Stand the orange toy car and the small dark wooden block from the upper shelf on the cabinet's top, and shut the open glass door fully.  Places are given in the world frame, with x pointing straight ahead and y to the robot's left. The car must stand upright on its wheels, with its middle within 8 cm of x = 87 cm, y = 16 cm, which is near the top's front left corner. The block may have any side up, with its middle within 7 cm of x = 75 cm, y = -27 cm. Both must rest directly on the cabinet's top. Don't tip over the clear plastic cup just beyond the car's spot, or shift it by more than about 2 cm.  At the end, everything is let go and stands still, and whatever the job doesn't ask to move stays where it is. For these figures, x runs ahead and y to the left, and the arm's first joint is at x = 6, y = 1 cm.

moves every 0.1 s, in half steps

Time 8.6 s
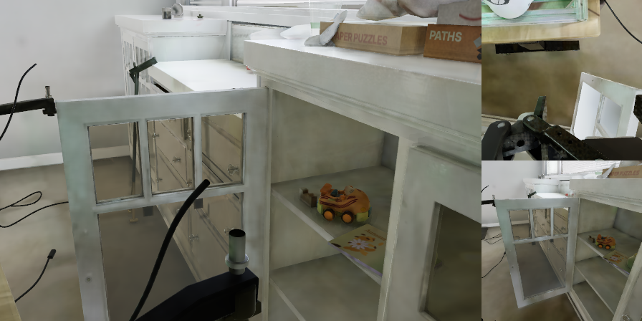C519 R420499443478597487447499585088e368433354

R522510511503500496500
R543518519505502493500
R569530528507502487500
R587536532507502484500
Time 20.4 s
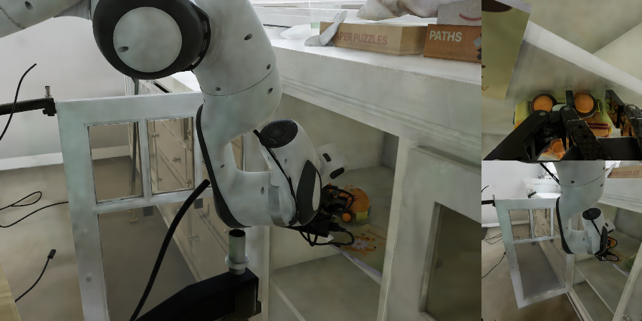C519 R550616481538574556415505552037e470502390

R511500499
R509500500
R509500500
R506500499
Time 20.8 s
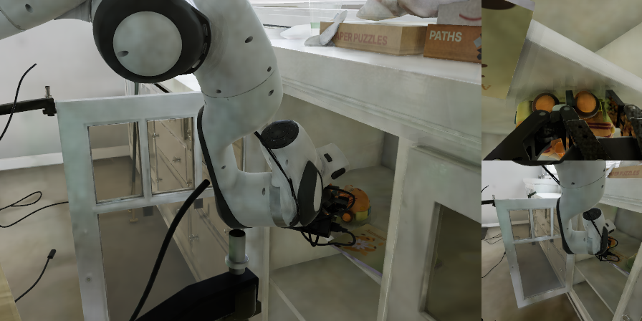C519 R551616481539573556415505552037e470502389

R504500500
hold
hold
hold
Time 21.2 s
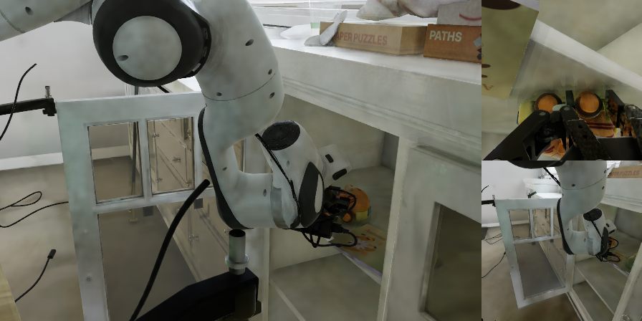C519 R551616481539573556415505552037e471503389

hold
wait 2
R499500498500500500463
R499500498500500500463
R499500498500500500465
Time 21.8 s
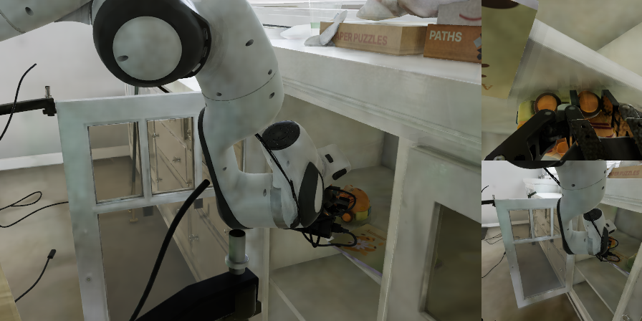C519 R551616481539573557415505552029e471503389

R499500498500500500471
R499500498500500500471
R499500498500500500471
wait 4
R499490498
R499480498
R497466499
R496452497
R494438497
R491430496
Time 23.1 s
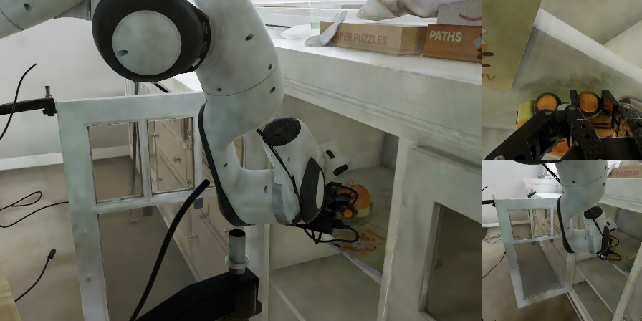C519 R552613481539572557415506552029e471501389

R488442495
R485456494
R484470495
R484478495
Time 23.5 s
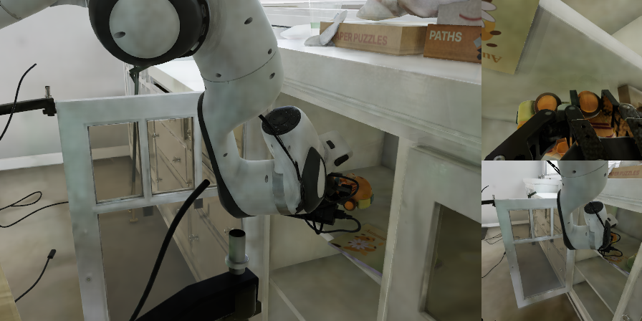C519 R552609481540572557414507551029e470498388

R486480496
R489480497
R492480498
R495484498
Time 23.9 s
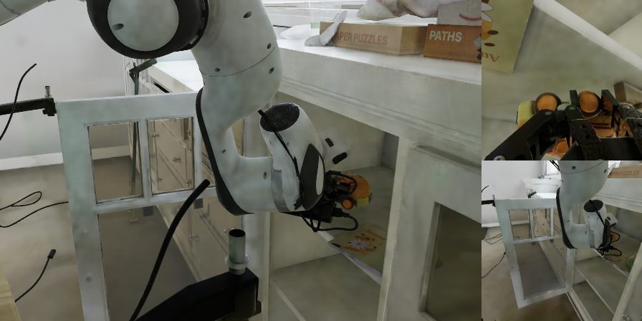C519 R551607481539573557415505552029e470495388

R496490497
hold
hold
R501506502
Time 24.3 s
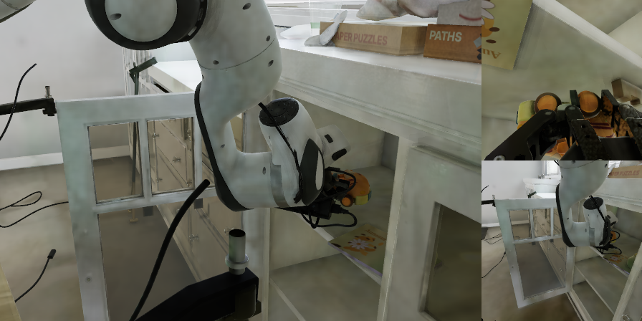C519 R550606480539573556415505552029e470493388

R504506503
R504504503
R504502503
R504502503
R504502503
R504502503
R504502503
R481498487498502501490
R460494474495504503490
R437490457492506507490
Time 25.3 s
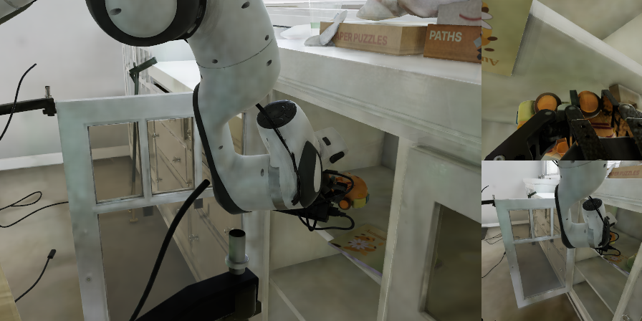C519 R548607479538574556415504552029e469492389

R420478447491508508490
R412464437489510509490
R432462444490510506490
R430460441488510507490
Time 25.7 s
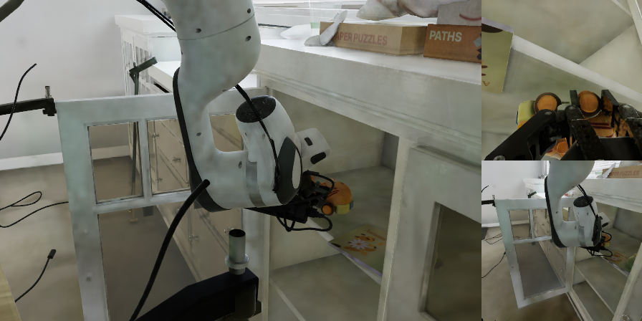C519 R537607473536578552416503553029e464482396

R427458435488512507490
R417460430488512507490
R429464439491510505490e449414511
R426456445491510505490e444410506
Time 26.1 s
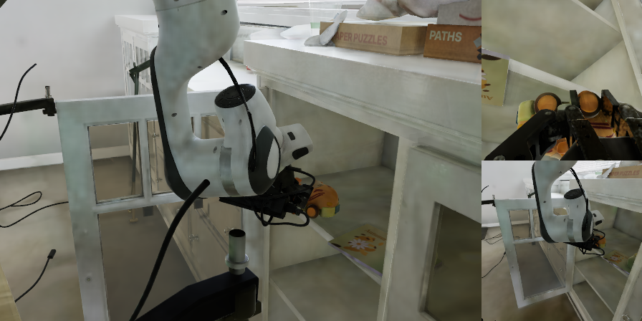C519 R528605467535582546418503557029e458472399

R424446446491510505490
R414440445489510504490
R430444452490508503490
R421418462489510501490
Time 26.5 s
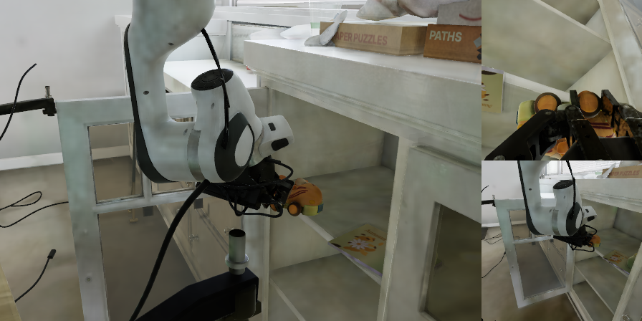C519 R518601463533584543419501559029e453464399

R412394469489514501490
R414366489489518501490
R414344507491518500490
R437374503493516499490
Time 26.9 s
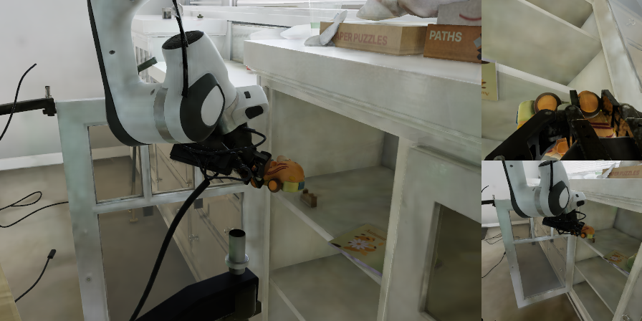C519 R508588464534586539422502563029e440450400

R447370507496516500490
R451370511497518499490
R454358524498520501490
R449346536500520500490
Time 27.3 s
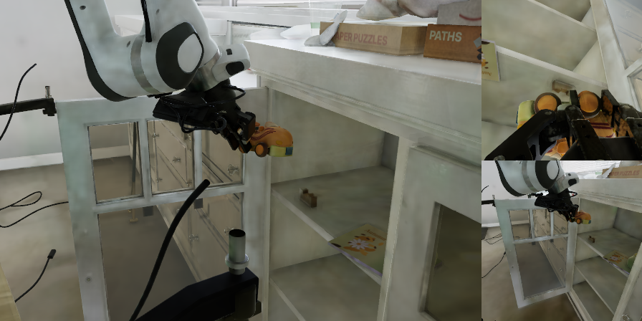C519 R501568470537586535427504568029e423438394

R442338544502518499490
R443338541502518499490
R445340538502518499490
R453340538502518499490
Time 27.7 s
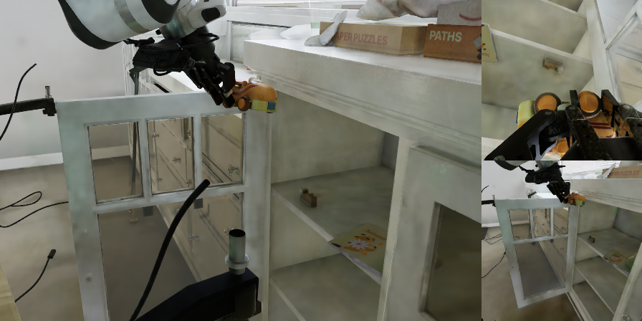C519 R492546479540586532432504573029e409431385

R456340543502518499490
R455342551502518499490
R462346563503518498490
R470352574504518500490
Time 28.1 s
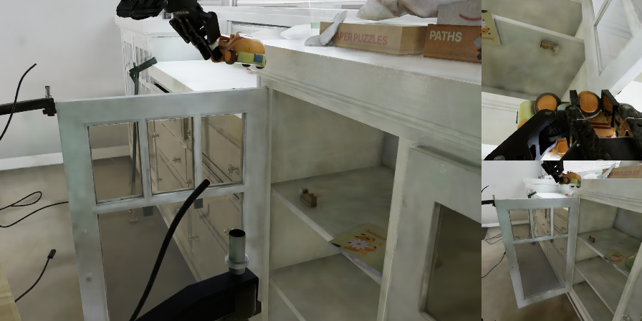C519 R486524486544585529438506578029e401428376

R497384580506514499490
R521416582507512496490
R541444585507510496490
R541472569503508498490
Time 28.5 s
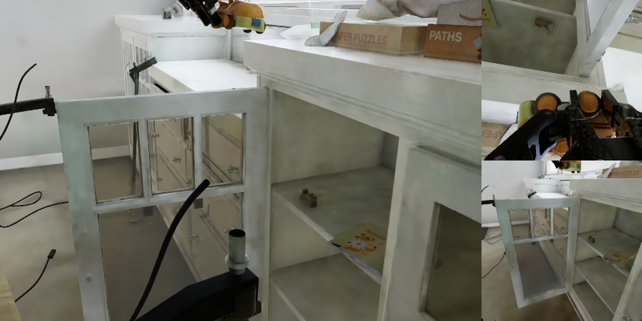C519 R487509496548582530442504581029e400428378

R555492570504508495490
R566502573505506493490
R578506578506506490490
R570504568505504493490
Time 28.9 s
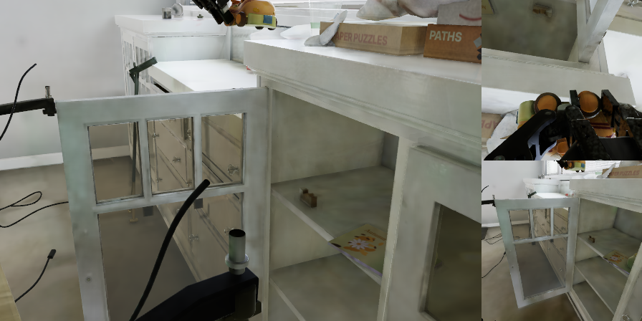C519 R494509504552580530445505583029e405430386

R577506572507502492490
R581506574508502489490
R588504579509502488490
R576504570509502488490
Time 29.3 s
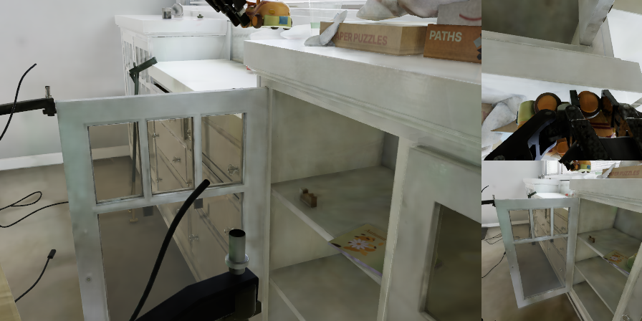C519 R503511512555577530446506584029e410433394

R574508566509502491490
R569510562509500491490
R565510558507500492490
R556508551507500492490
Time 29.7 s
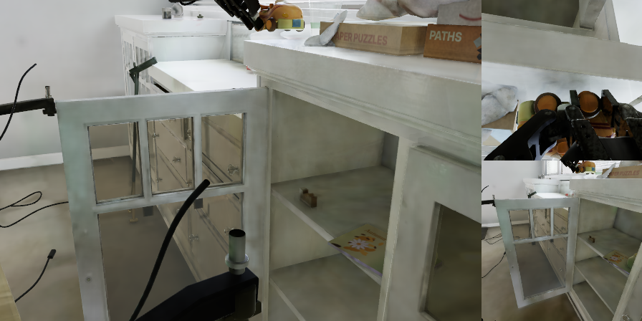C519 R511513518558575532447506584029e415437401

R546514541506500494490
R534516532506500494490
R527516524504500495490
R523514521
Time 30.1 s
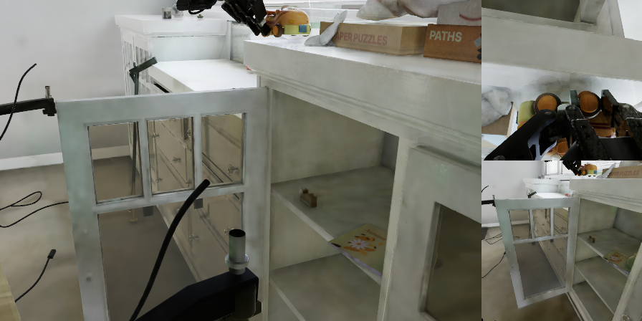C519 R515517520559574532447506585029e417440404

R520508519
R516506516
R515508514
R512512514
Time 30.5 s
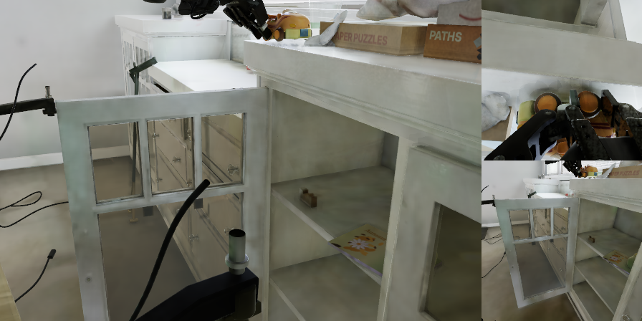C519 R515519521559574532447506585029e418441406

R512508514
R511504515
R510500513
R509500511
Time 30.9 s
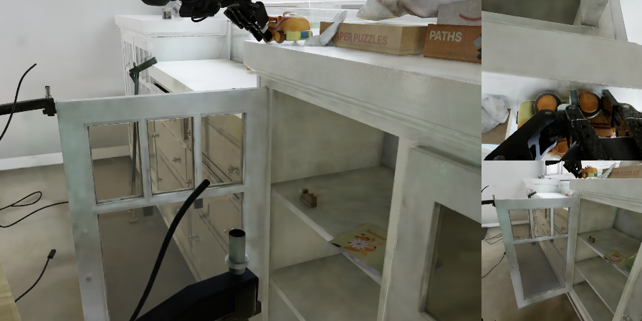C519 R516520521560574532447506585029e419441406

R509500511
R509500511503498498514
R509500511502498499508
R505500509502500499508
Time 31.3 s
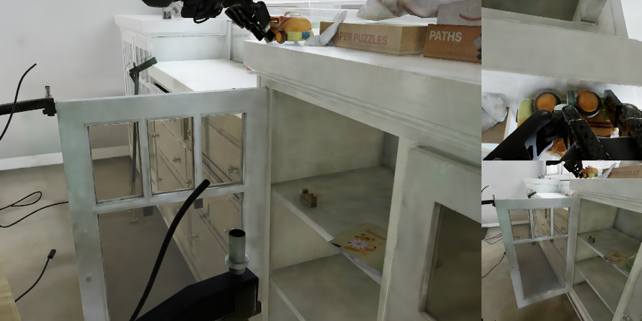C519 R517519522560573533447505585036e419441407

R501500506
R497502504
R498504501
R499504498
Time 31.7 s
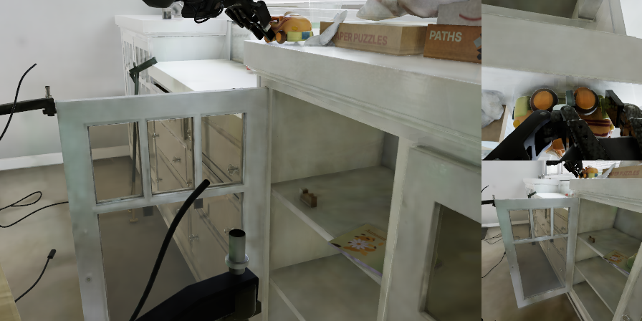C519 R517519523560572534447505584037e419442407

R500504496
hold
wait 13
R483484491
R470466483
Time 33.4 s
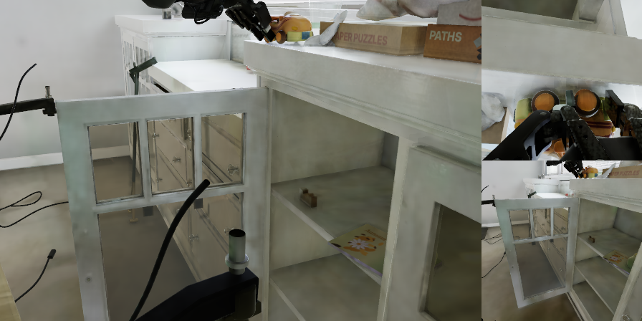C519 R517519523560573533447505585037e419442407

R454456471497496504511
R437452457494492506511
R438492447487482514508
R444530442482474521500
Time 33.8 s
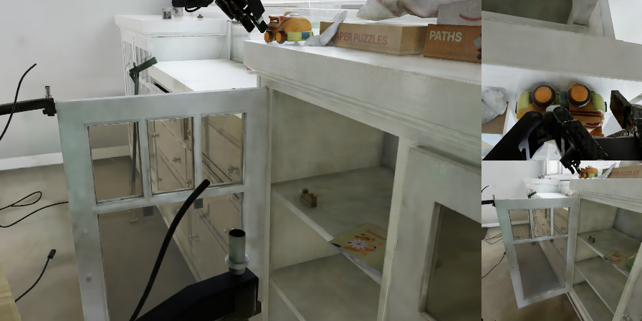C519 R512515521557574535445504583048e416438403

R461542451485476518500
R473558451485474518500
R476568456486470519500
R476558465488472516500
